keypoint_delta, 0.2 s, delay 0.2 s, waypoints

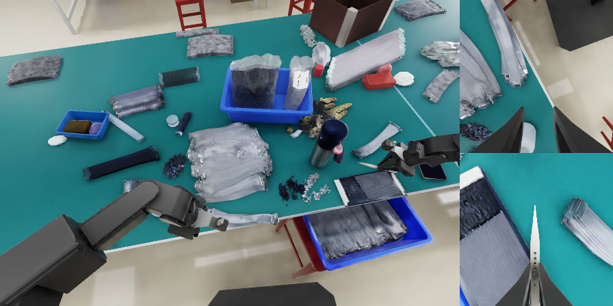R 507 752 398, -44 88 16, 34 0 94, 8. L -120 646 175, 11 99 3, -29 6 -95, 32. Base. Camera 795, -4 85 53, 100 4 0

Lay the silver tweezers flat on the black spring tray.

R493503469502499505497499491 L500501500500499494502499503
